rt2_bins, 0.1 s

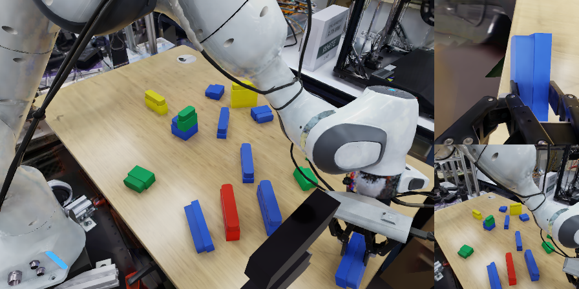R 532 -400 56, -13 -27 -96, -35 91 -21, 37. Camera 138 -487 624, 40 62 -68, 84 -54 0

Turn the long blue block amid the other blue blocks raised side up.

0 128 130 128 118 126 117 255
